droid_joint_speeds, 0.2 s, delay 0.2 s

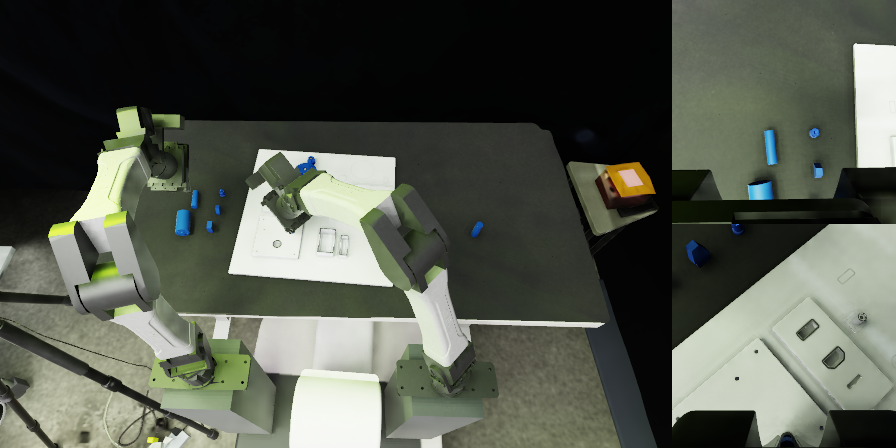R joints 46 120 89 -29 0 0, 330 89 35, 35 35 -87, 71 -70 0, 10. L joints 15 93 74 -39 8 12, 371 336 128, 55 1 -83, 1 -100 0, 28. Camera -172 -42 878, 52 3 -85, 3 -100 -1

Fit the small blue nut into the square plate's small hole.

[0.00, 0.00, -0.01, -0.05, 0.00, 0.00, 0.65, 0.00, 0.00, 0.00, 0.00, 0.00, 0.00, 0.62]
